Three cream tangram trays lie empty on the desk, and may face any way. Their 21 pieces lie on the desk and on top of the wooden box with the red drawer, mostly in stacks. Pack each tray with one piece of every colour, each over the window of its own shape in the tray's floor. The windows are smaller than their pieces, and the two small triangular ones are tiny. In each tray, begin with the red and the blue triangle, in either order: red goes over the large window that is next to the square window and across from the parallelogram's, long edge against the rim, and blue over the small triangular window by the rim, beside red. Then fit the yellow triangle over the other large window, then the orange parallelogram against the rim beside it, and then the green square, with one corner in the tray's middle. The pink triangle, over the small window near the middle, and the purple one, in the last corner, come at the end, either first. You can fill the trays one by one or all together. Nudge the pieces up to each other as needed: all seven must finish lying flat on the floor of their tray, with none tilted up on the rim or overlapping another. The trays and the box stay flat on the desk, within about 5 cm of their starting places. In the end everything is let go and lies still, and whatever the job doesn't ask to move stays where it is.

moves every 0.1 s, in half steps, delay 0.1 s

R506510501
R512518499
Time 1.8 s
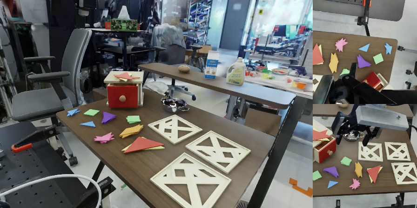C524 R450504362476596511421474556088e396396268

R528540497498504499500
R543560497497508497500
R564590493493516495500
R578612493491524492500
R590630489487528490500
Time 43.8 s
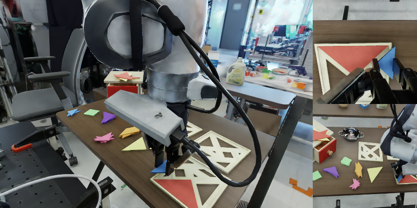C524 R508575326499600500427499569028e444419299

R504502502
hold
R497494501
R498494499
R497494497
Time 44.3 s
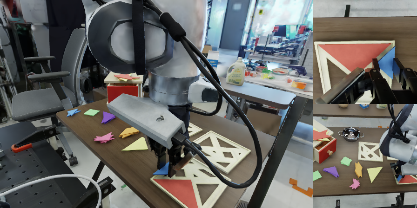C524 R509576327500600499428500569028e444420300

R498494495
R497494497
R496494498
R496496498
R496496498
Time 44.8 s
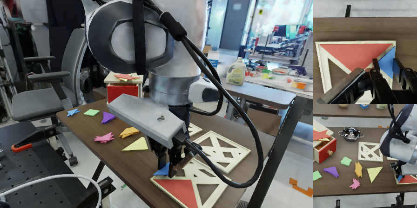C524 R509576327500600499427501569028e444420300

R496496498
R496496498
R495496498
R495498498
R495500498
R495500498
hold
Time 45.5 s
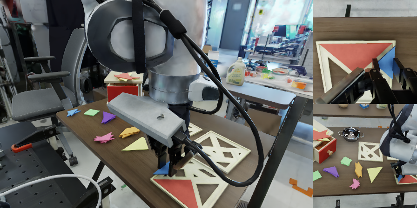C524 R509575326500600499427501569028e444420300

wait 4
R503506499
R503510499502502501490
R503514499
R503516499
R502514501
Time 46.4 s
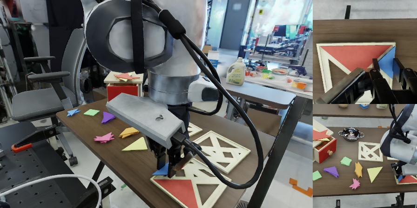C524 R509575326500600499428500569028e444420300

R503514503
R502514505
R504514506
R505514504
R505512504
R505512502
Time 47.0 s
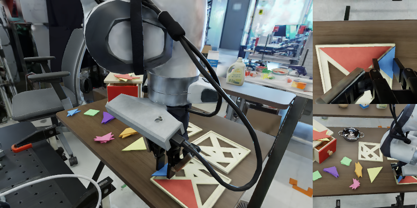C524 R508576326499600499428500569028e444420299

R507508503
R507506505
R507502505
R507500505
R505498502
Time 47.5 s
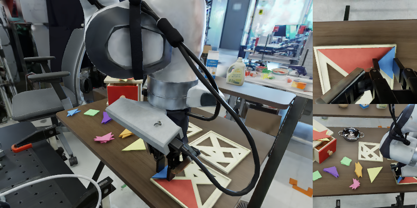C524 R509577326500600500428500570028e445421300

hold
hold
hold
hold
hold
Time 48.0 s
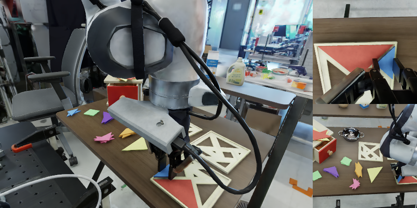C524 R509577326500600500428500569028e445421300

hold
hold
hold
hold
hold
hold
R498502499
R498504499
R498504499
hold
hold
hold
hold
hold
R500502500
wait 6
R502500501
hold
hold
hold
hold
R500500500500500500514
R500500500500500500507
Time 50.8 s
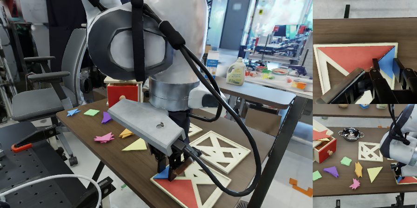C524 R509578326500600500428500569028e446422300

R500500500500500500507
hold
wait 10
R500488500
R500478500
R489464519500512500536
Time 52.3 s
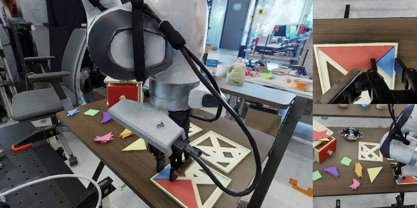C524 R509578326500600500428500569035e445422300

R477450538499524502536
R456450575499546502533
R438454606498564499524
R428468624498574499514
R426482625498580499505
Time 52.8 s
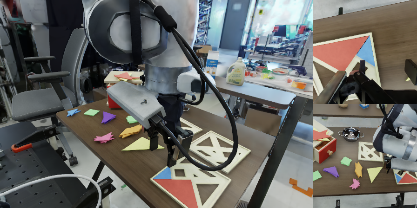C524 R505573337499600501445499583068e441420304

R437496603498572499500
R451506581497564501500
R472520549496548500500
R489530526496536500500
R501536507496524498500
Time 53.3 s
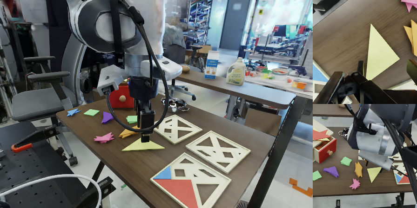C524 R493573356499600501479498598070e433420314

R504538500496516498500
R507534499497510497500
R508528501497508497500
R507520503500506496500
R508516506501506494500
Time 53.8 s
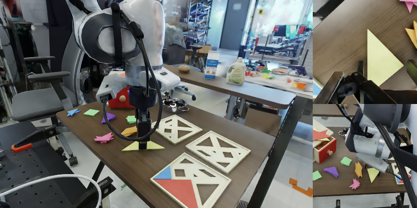C524 R493579356497600499486500599070e434424317

R507510505501504494500
R507506505501504494500
R504504506502504496500
R504502506502504496500
R504502506502504496500
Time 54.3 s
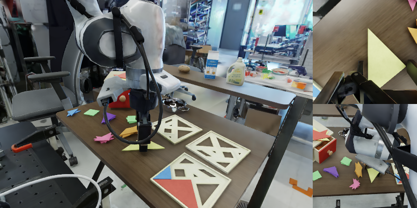C524 R493580356497600499486500599070e435425318

R505502504502504496500
R503502503
hold
hold
hold
hold
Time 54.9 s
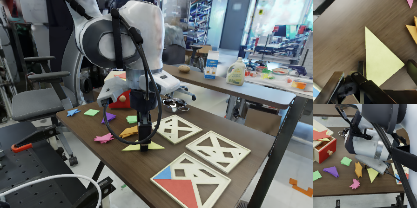C524 R494581357499600500488500599070e435426318

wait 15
R497496501500498500500
R497496501500496500500
R497496501
R497496501
R497496501
R497496501
R498496499
hold
hold
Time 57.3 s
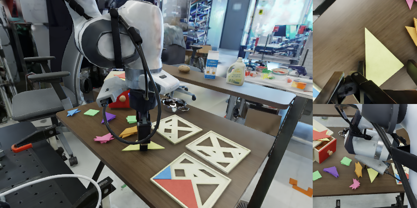C524 R494580357499600500487500599070e435426318

hold
hold
hold
hold
R502502501498500499460
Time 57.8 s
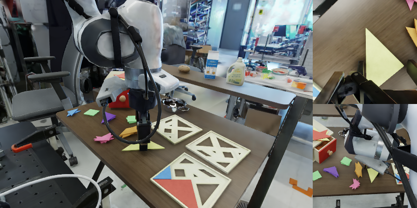C524 R493580357499600500486500599070e434425318

R502502501498500499460
R502502501500500500460
R502502501500500500460
R503504499500502500460
R502504501500502500460
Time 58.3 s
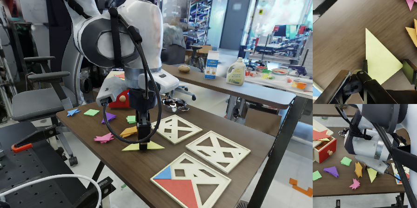C524 R493580357499600500486500599058e434425318

R502504501
R502504501
R502504501
R502504501
R502504501
R502492501
R502482501
R511460490500492500490
R518440479500486500490
R541438450500470500490
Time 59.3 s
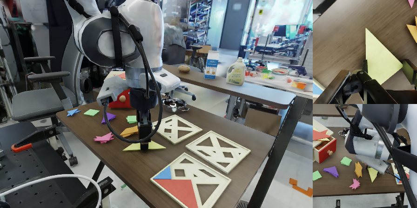C524 R495579356500600500486500599058e435425317

R557442420499458502490
R573458392498452504490
R584470378498448505490
R589480373499446506490
R589486382499446506490
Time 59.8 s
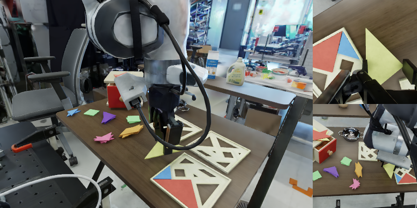C524 R509573341502600499463502593058e439421309

R585490402501446507490
R579492419501446507490
R565502441502450505490
R556514457500456504490
R536524477500466504490
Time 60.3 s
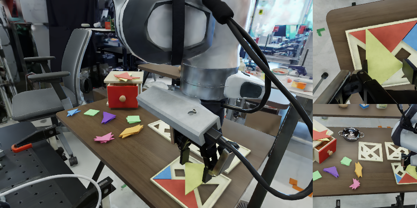C524 R524571320502600499438502578058e447422299

R523528493499474506490
R514528504500482504490
R511526509500486504490
R509520508501490503490
R512516507501492503490
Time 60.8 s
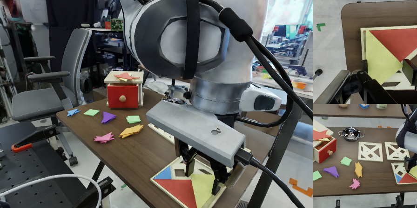C524 R526575318501600499430501571058e450425298

R513510506501494503490
R514506504502494501490
R514504504502494501490
R513504506502494501490
R513502506502494501490
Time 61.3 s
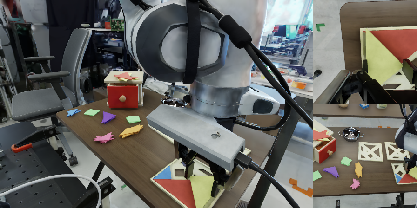C524 R526577318500600499429501570058e451426298

R511504505
R506502501
hold
hold
hold
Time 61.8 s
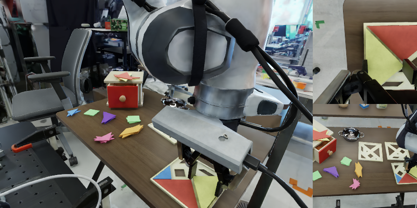C524 R528577318500600499427501569058e453427297

R497498501
hold
hold
hold
hold
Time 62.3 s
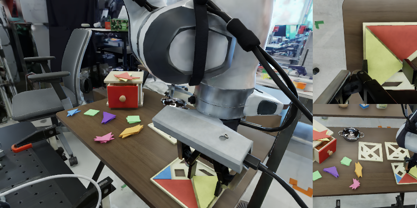C524 R528577318500600499427500569058e453427297

R498504499
R498510499
R498512499
R498514499
R500510500
R502508501
R504504502
R504504502
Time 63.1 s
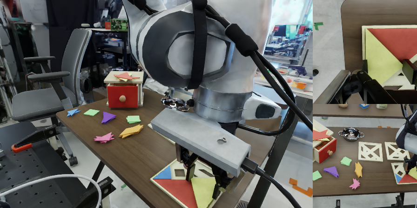C524 R527579318499600499427500569058e453428297

R504504502
R504504502
R504504502
R504502502
R504502502
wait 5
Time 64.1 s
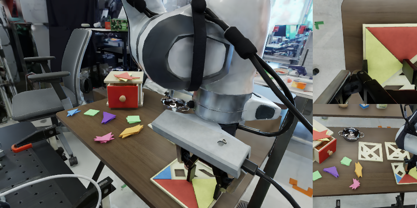C524 R528579318500600499427501569058e453428297

R500498500502500501514
R500498500502500501507
R500498500502500501507
hold
hold
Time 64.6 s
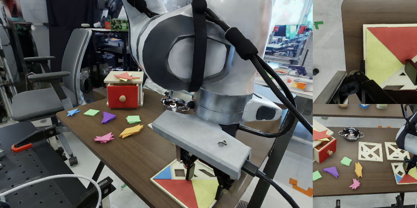C524 R528579318500600500427500569065e454428297

hold
hold
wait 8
R498488499
R498478499
R485460513500502500488
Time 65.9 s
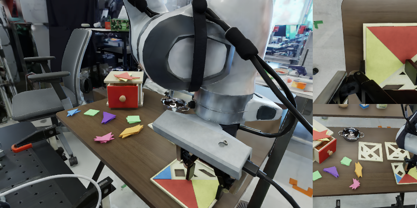C524 R528579318500600500427500569065e453428297

R473448527499506502488
R440450557498514504490
R410458581497520503500
R386470601497524503500
R376482607497526503500
